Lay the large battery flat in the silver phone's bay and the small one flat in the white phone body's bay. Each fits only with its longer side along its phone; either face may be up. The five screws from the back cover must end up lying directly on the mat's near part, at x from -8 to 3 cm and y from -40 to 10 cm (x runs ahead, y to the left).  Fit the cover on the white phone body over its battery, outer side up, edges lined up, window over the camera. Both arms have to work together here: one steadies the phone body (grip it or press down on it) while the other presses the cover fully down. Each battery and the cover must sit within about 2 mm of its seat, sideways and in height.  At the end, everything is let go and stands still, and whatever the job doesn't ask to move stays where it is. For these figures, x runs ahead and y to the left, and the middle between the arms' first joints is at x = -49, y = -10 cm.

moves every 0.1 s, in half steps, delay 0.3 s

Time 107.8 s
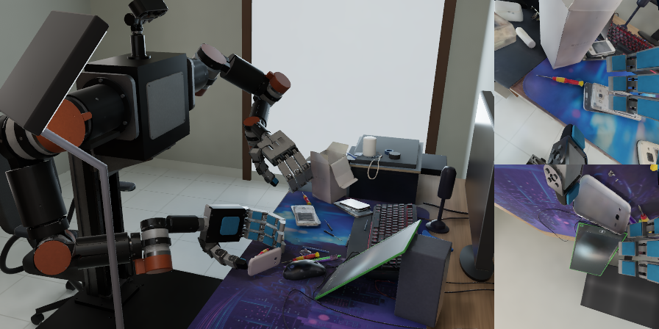C520 R505673544560506420423533445090e381657515 L531667654537590524576486436057e519615765

hold
R488500496494504496500
R478498491487508492500
R476500494484508491500
R476500494487502492500
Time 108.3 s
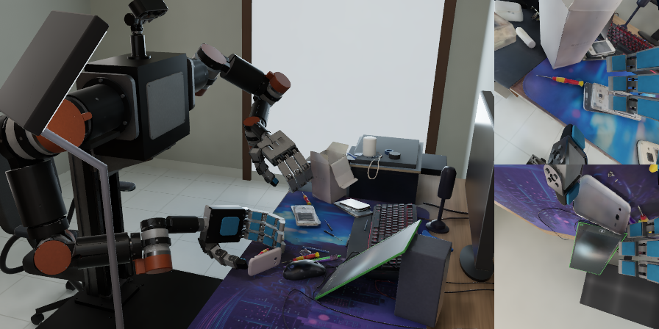C520 R504673543559503419423533445090e379657516 L531667654537590524576486436057e519615765

R474502492489498493500
R473502491488496491500
R473502491488494491500e491478435
R485502493492498496500
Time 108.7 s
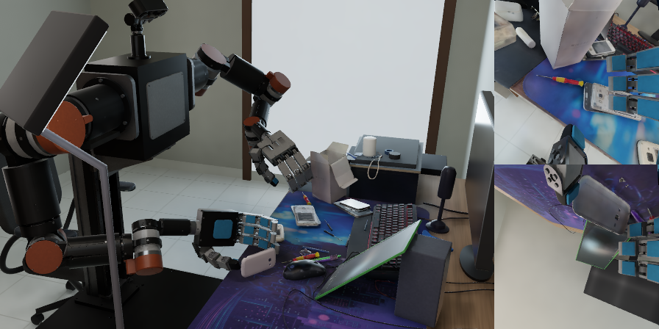C520 R499672541557490418424532443090e374657515 L531667654537590524576486436057e519615765

R485504495493498498500
R478500491491494493500e507472436
R475502490488492491500e507468431
R476494487483494489500
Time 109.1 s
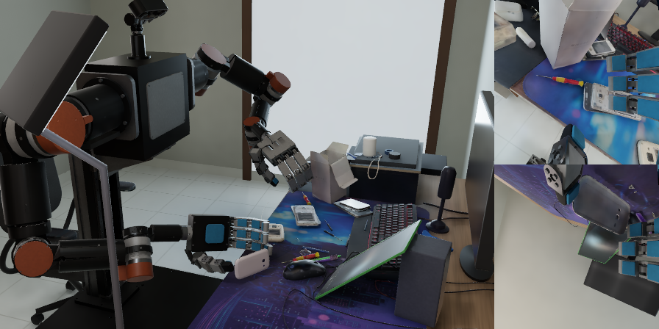C520 R495672540558482421427532440090e371653506 L531667654537590524576486436057e519615765

R485498493492496495500
R483504495494494496500e510474458
R478502493489490493500
R472508489489488493500
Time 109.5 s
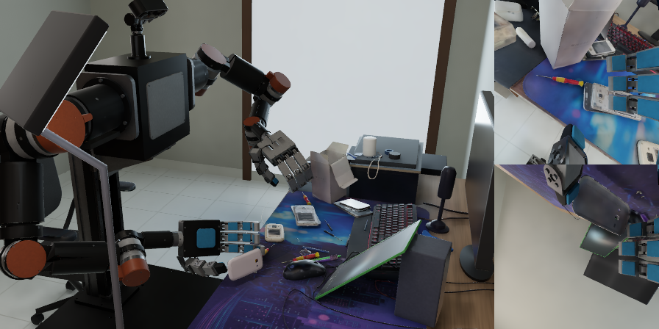C520 R490673538560474425431531434090e372648495 L531667654537590524576486436057e519615765

R482502492491490493500
R484504491491484493500
R482504492490476489500
R491502493491486493500
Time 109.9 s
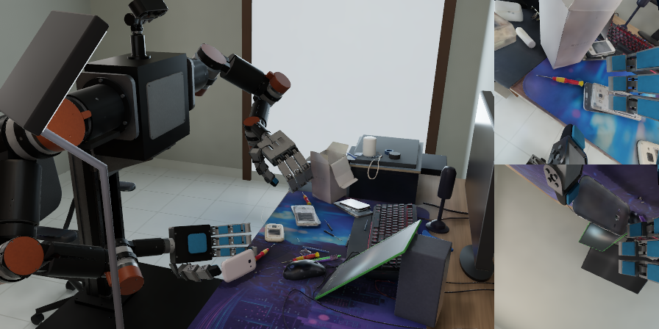C520 R485673537564465432438530427090e375641485 L531667654537590524576486436057e519615765

R495504491492484495500
R491506493492474490500
R492504490490472489500
R492508490490472489500
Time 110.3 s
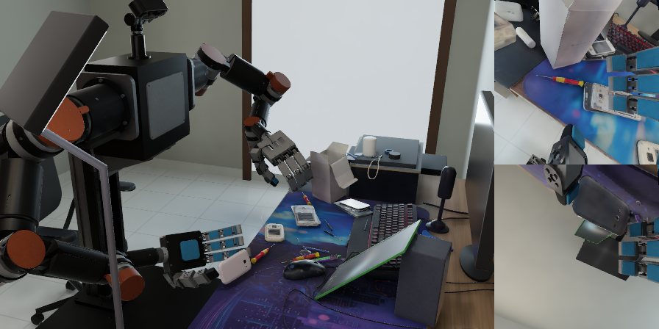C520 R483674536571459443451529418090e380633477 L531667654537590524576486436057e519615765

R497502492493484492536
R501500497497498499536
R500500500500500500514
hold
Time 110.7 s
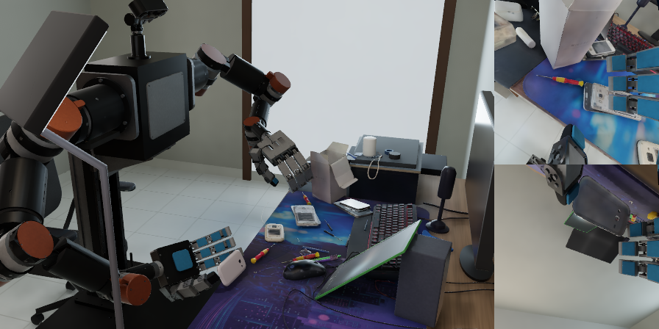C520 R481675534576450459469527409107e386627473 L531667654537590524576486436057e519615765

hold
hold
hold
hold
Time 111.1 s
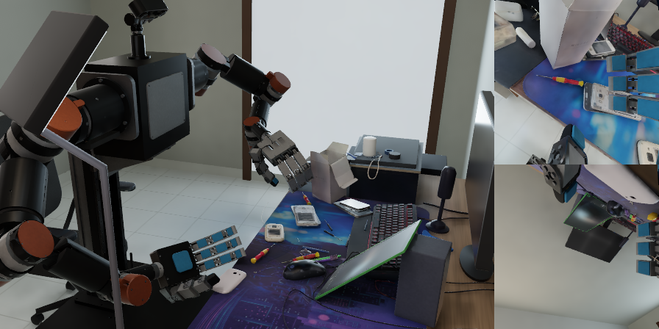C520 R481675534576450459469527409120e386626472 L531667654537590524576486436057e519615765

R500470500
R500440500
R501460497
R499490498
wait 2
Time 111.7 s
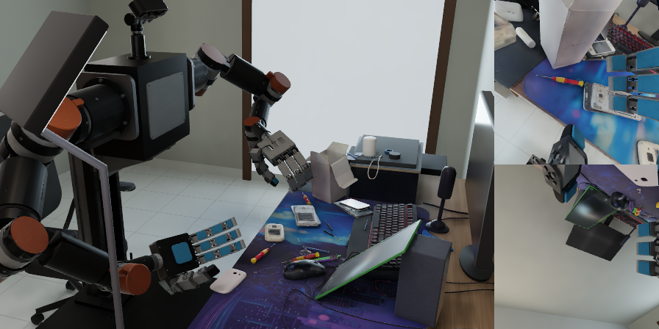C520 R481668534576450459469527409120e385623470 L531667654537590524576486436057e519615765

R502500499503502501500e500500500
R504498499511504507500e499502503
R506498498523508511500e499504503
R509496497533514516500e502508506
R510500498542516521500e500510506
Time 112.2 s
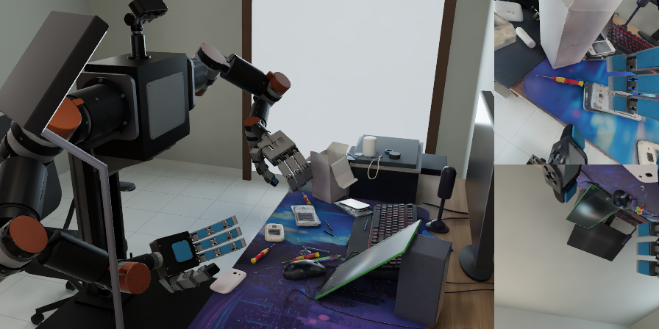C520 R481668534577453456467530410120e384623470 L531667654537590524576486436057e519615765

R511502496551518522500e501512508
R511504496556520524500e501512508
R509508497561522527500e499514509
R509512495568524529500e499514509
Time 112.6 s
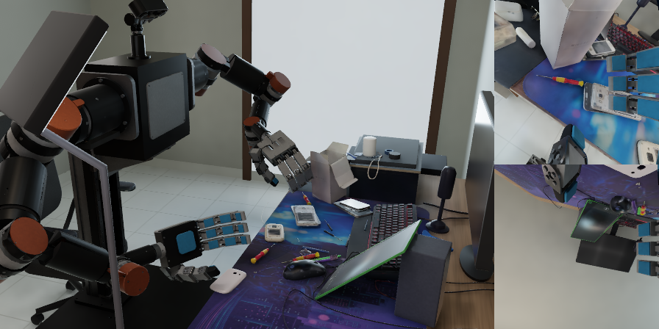C520 R484668532575483436451550429121e384625471 L531667654537590524576486436057e519615765

R507514495570524530500e499514509
R506516498568524529500e498514511
R504520499570526528500e498516511
R500524500569528526500e498516513
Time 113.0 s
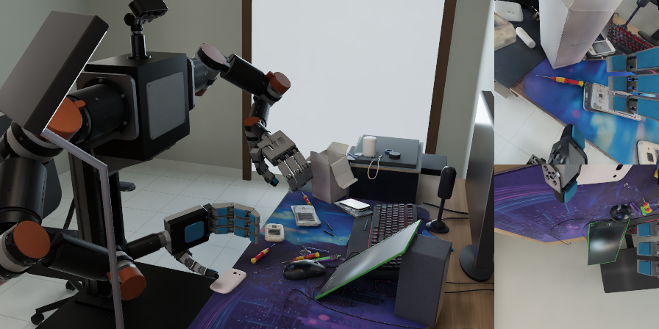C520 R486670531561534428429563469121e384628473 L531667654537590524576486436057e519615765

R498524501565528525500e498516511
R497524503560524525500e497512510
R498522501556524520500e497512510
R497520499549524516500e497512510
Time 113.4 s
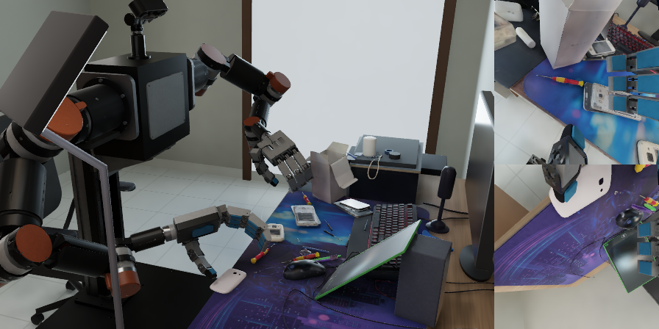C520 R486675531536578449415550517121e384631475 L531667654537590524576486436057e519615765

R494520502542520517500e498510507
R494518502533516514500e498506505
R496514499522512509500e498506505
R498508501515508505500e499504503
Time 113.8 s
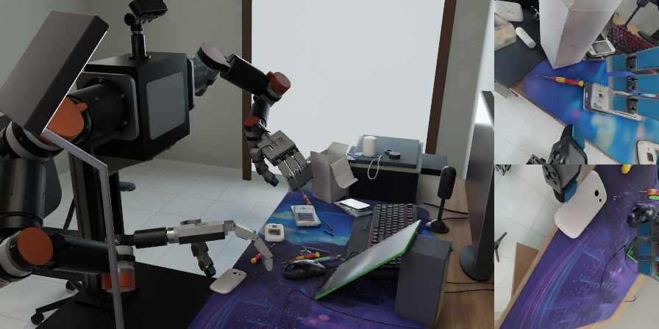C520 R485679531517596479415525547121e383633477 L531667654537590524576486436057e519615765

R500504500505502502500e500500500
hold
hold
hold
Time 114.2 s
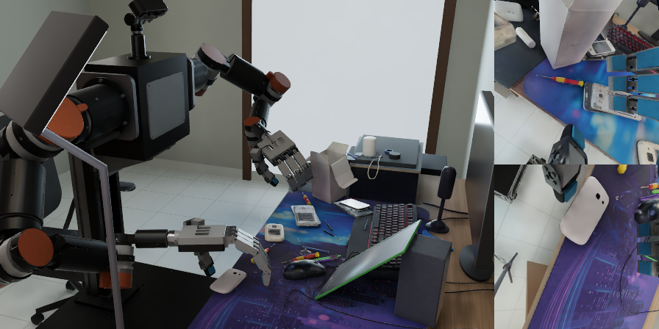C520 R485681532512599490417516554121e383634478 L531667654537590524576486436057e519615765

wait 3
R500500500500502500460
R500500500500500500460
R498500501500500500493
R499500498500502500488
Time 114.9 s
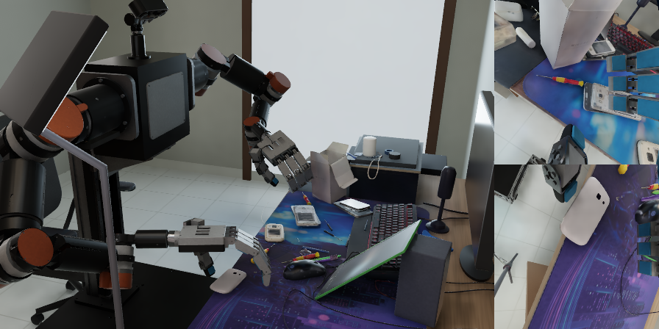C520 R485681531512599489418516554075e383634478 L531667654537590524576486436057e519615765

hold
hold
hold
hold
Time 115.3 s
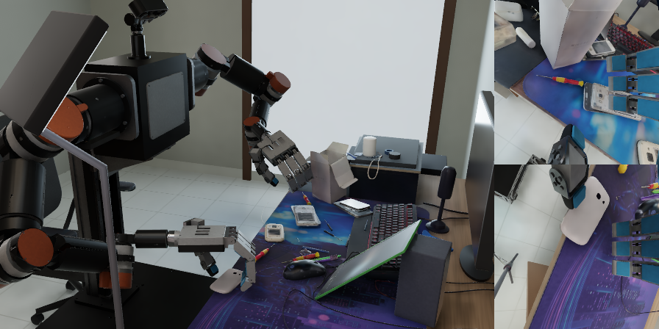C520 R485681531512599490418515554064e383634478 L531667654537590524576486436057e519615765

hold
R500504500
R500508500
R498510501
R498510501
R498508501
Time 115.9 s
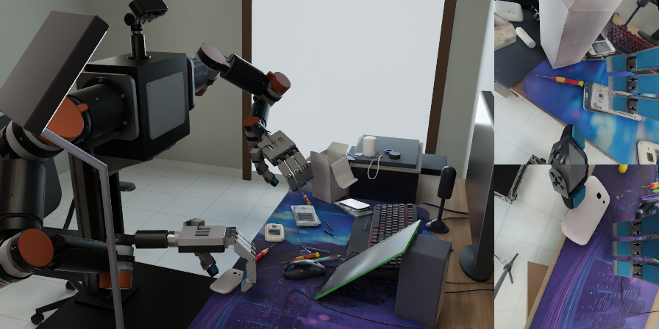C520 R485682531512599490418515555064e383634478 L531667654537590524576486436057e519615765

R500506500
R500506500
R498506501e491508505
R498506501e489508506
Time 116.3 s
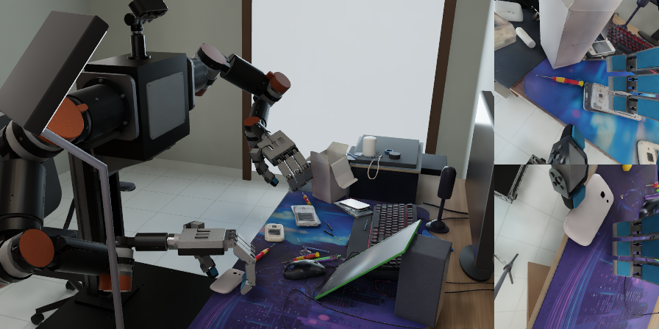C520 R484684531512599490418515555064e383635479 L531667654537590524576486436057e519615765

R499506498
R500504500
R498504501
R498506501
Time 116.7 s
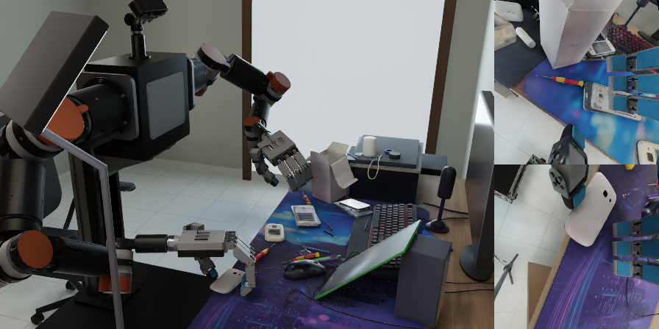C520 R484685531512599490418515555065e382636480 L531667654537590524576486436057e519615765

R500506500
R500504500
R500504500500500500494
R500504500500500500494
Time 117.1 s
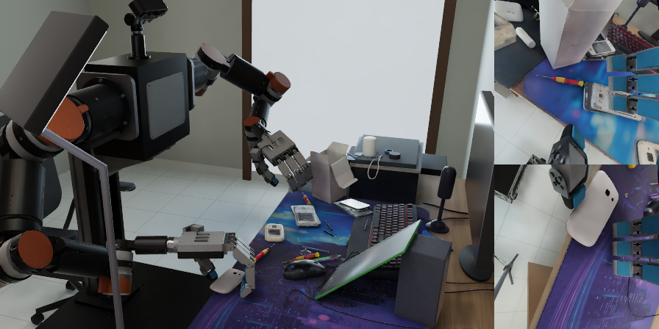C520 R484686531512599490418515555065e382636480 L531667654537590524576486436057e519615765

R500504500
R500504500
hold
hold
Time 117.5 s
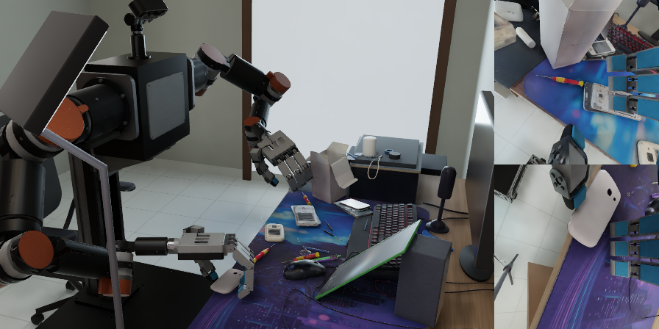C520 R484687531512599490418515555058e382636480 L531667654537590524576486436057e519615765

hold
hold
R498502501500500500490
R498502501500500500490
hold
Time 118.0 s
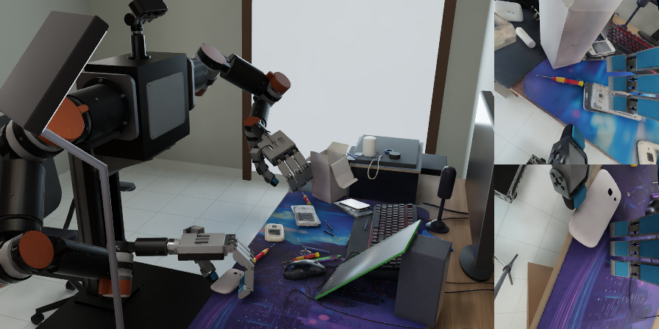C520 R484687531512599490418516555058e382636480 L531667654537590524576486436057e519615765

hold
hold
hold
hold
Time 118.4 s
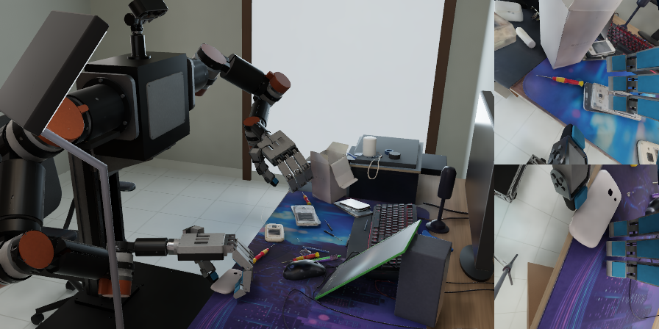C520 R484687531512599490418516555049e382636480 L531667654537590524576486436057e519615765

hold
R500502500497500499500
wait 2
R498500501
R498498501
R500496500
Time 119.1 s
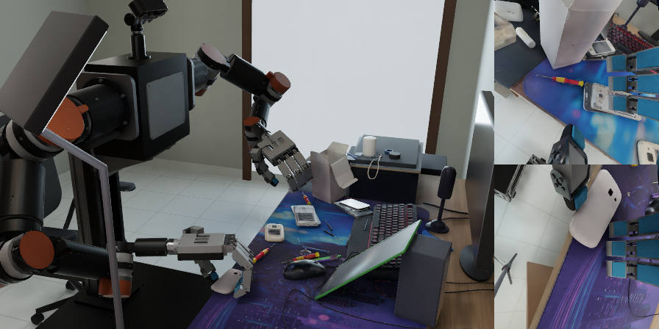C520 R484687531513599489418517555049e382636480 L531667654537590524576486436057e519615765

R500494500
R500484500
R500476500
R501472502
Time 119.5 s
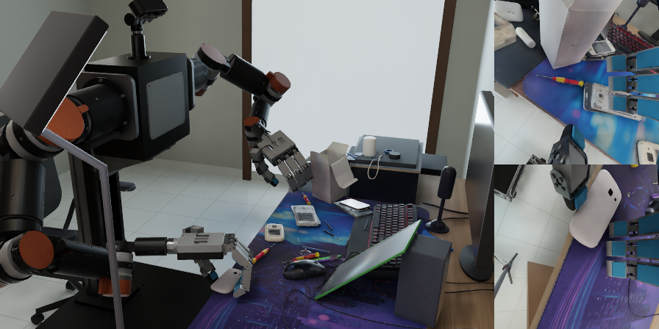C520 R484686532512599488418517554049e382636480 L531667654537590524576486436057e519615765

R501470504
R503482501
R502496499
hold
